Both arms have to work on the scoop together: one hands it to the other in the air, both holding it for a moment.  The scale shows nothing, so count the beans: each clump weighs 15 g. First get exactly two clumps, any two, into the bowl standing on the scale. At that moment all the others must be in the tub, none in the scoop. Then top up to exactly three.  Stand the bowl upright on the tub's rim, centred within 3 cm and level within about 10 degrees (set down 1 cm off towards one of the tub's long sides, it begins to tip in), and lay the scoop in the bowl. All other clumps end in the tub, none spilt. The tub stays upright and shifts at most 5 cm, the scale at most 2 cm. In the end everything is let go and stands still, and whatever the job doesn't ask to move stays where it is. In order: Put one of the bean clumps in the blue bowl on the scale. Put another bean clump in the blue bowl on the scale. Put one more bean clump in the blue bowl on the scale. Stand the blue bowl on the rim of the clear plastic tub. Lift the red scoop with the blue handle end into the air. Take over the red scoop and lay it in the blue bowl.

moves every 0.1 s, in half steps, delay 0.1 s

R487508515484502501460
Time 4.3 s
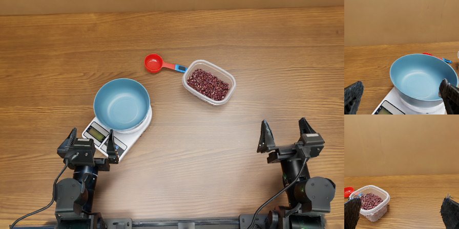C570 R567672307491499600599505509090 L447683304505513599600502495090

R474518530470506504460
R468514541462510502460
R482486543469520502477
R489476546472526505489
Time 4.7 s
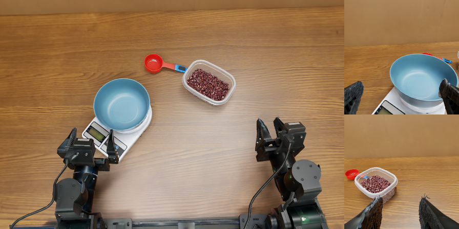C570 R559681311487522597599506512034 L447683304505513599600502495090

R485480548471526506500
R483486549468526507500
R477488550468524507500
R473484552470522508500
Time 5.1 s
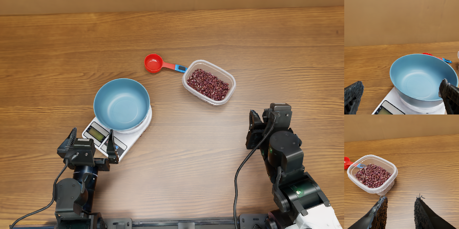C570 R555684317495546589600506503028 L447683304505513599600502495090

R470484552470520511500
R465488553470518511500
R461484556472518512500
R455488556470516511500
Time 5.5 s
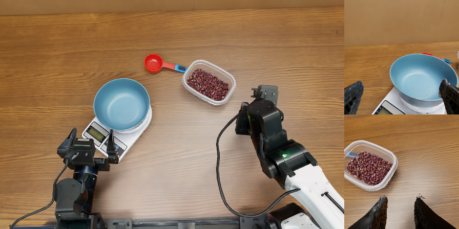C570 R550689323501568573600505493028 L447683304505513599600502495090

R452490557470516511500
R448492556469514512500
R445496557468514514500
R442498557470512515500
